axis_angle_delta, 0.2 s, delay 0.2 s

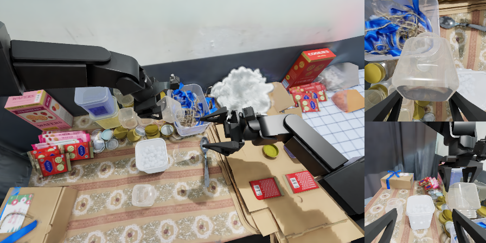R 422 -41 223, -2 100 -1, 100 2 3, 79. L 519 100 196, 6 -32 -95, -99 -13 -2, 62. Base. Camera 220 24 629, 50 0 -86, -1 -100 0

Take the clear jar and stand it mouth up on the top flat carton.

right position: 0.1 0.2 -0.1; rotation: 0.69 0.41 -0.60 1.0; gripper: 8.0
left position: -5.4 -1.4 0.5; rotation: -0.99 -0.09 -0.13 27.5; gripper: 5.7
base: 0.0 0.0 0.0
